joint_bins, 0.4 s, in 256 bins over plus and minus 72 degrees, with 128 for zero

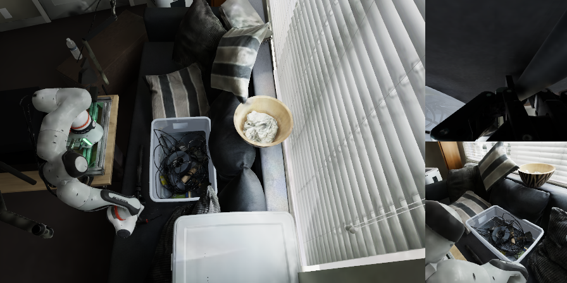R joints -90 89 22 -85 -15 120 -155, 208 -282 16, 0 78 -62, -100 0 0, 19. Camera 660 -790 1707, 2 45 -89, 100 -6 0

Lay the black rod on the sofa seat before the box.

128 128 128 128 128 128 128 0
